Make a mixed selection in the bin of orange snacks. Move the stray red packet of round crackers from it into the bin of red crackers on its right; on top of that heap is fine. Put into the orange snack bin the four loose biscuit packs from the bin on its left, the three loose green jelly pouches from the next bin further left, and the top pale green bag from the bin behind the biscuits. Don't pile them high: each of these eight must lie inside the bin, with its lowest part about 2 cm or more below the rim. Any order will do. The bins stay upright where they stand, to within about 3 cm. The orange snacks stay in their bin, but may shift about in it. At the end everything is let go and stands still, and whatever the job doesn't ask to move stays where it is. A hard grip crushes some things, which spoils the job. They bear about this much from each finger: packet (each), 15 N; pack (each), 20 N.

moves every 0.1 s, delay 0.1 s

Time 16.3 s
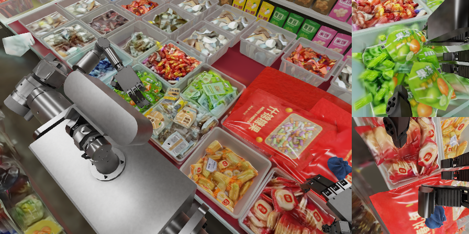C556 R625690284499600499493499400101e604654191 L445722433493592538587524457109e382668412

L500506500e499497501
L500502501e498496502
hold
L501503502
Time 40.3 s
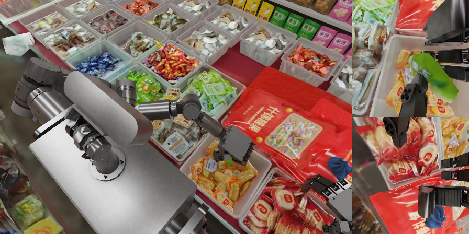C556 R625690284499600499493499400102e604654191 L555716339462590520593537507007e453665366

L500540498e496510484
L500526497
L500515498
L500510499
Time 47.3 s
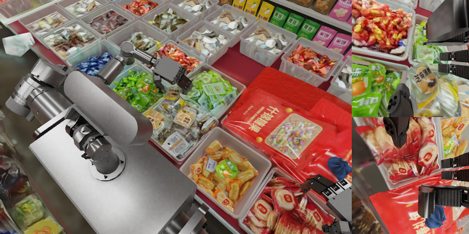C556 R625690284499600499493499400102e604654191 L497707430490599512599510501094e405677404

L500514500
L500511500
L500507498500500499495
L500504497500501498495
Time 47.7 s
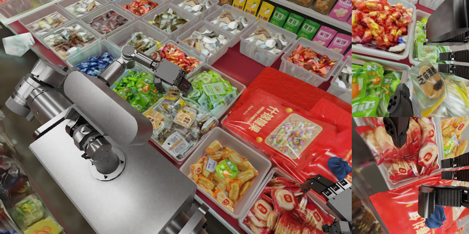C556 R625690284499600499493499400102e604654191 L498711430491599513600509500094e406678404

L501503497499502498491
L501503497499502498491
L501502498499502499491
L500501498499501500495
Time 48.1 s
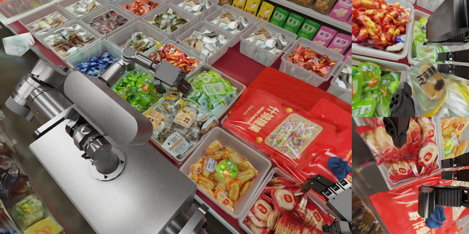C556 R625690284499600499493499400102e604654191 L498712429494599513600506498073e407678403

L500501499500500500491
L500501499500500500491
L500500500499500500491
L500500500500500500491
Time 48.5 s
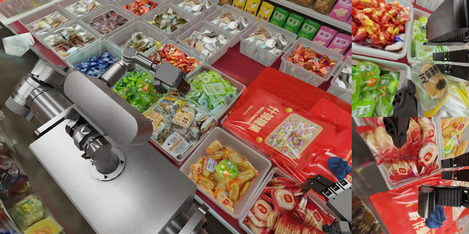C556 R625690284499600499493499400102e604654191 L498712429494599512600506497059e407678403

L500500500500500500491
L500500500500500500491
L500500500500500500492
hold
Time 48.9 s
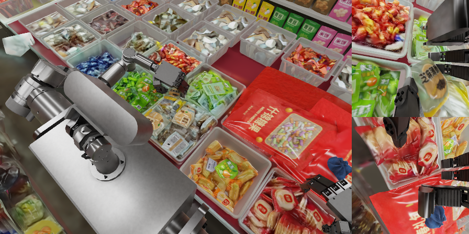C556 R625690284499600499493499400102e604654191 L498712429494599512600506497047e407678403

hold
hold
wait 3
L500495500
L500490499
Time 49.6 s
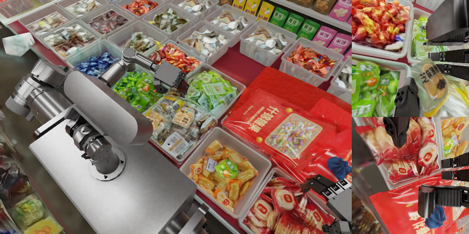C556 R625690284499600499493499400102e604654191 L498712429494599512600506497047e407678403

L500481500
L500474500
L500470501
L500470501
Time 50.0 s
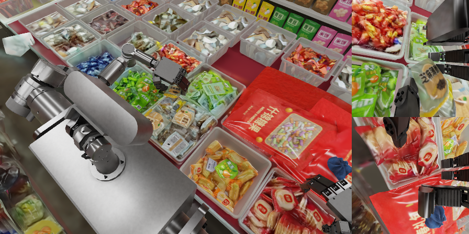C556 R625690284499600499493499400102e604654191 L499702427494599511600507497047e407677404

L501483501
L501495501
hold
hold
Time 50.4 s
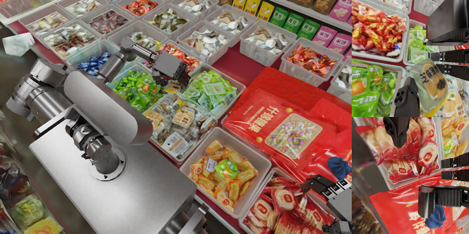C556 R625690284499600499493499400102e604654191 L499697428495599512600506497047e407676405

hold
L507500484500500501500
L515500469500499502500
L522500456501497502500
L526499449501496503500
L527500446501496504500
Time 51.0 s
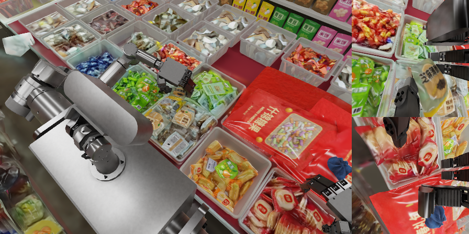C556 R625690284499600499493499400102e604654191 L507697411489599512599511501047e408680399

L528499448502496504500
L527499449502496504500
L527498449502495505500
L526498451502495504500
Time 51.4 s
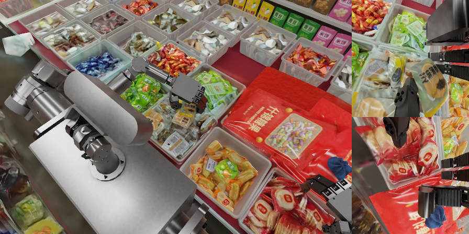C556 R625690284499600499493499400102e604654191 L518697389480597512598519508047e416684390

L525498454502496504500e530504469
L524498454502496504500e532502466
L524497454502496504500
L524498453502496504500
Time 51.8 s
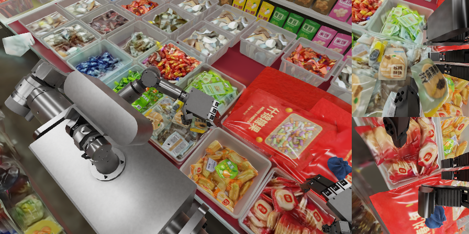C556 R625690284499600499493499400102e604654191 L529697369474596513596524515047e428684378

L525498452501496504500
L525507451501496504500
L525516451501496503500e519494453
L517534464501497502500e503502462
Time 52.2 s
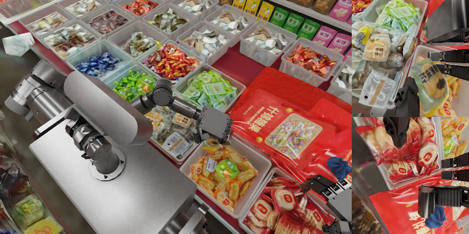C556 R625690284499600499493499400102e604654191 L538699352468594513593529521047e437682366

L510549478500498502500
L504555491
L501550497
L499540499
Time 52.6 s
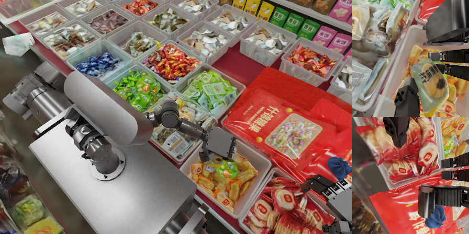C556 R625690284499600499493499400102e604654191 L543720344466593512592530523047e435684356

L499531500e493504496
L500522500e496503495
L500516499
L501508500500500500519
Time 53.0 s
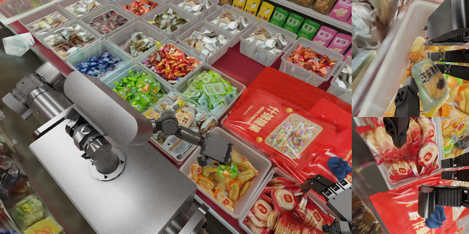C556 R625690284499600499493499400102e604654191 L542731344466593512592531523046e432686355

L501502500500500500519
L500500500500500500509
hold
hold
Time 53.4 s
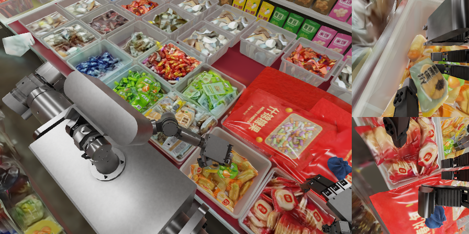C556 R625690284499600499493499400102e604654191 L542732343466593512592531523054e432686355

hold
L500499501500500500517
L499498501500500500517
L498497502500500500524
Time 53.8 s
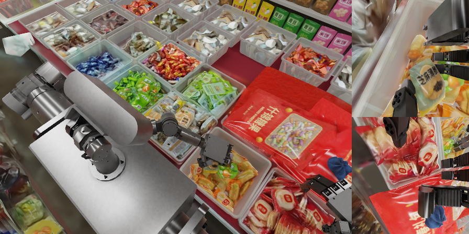C556 R625690284499600499493499400102e604654191 L542731343466593512592531523067e432686356

L497496503500500500518
L498498501500500500509
hold
hold
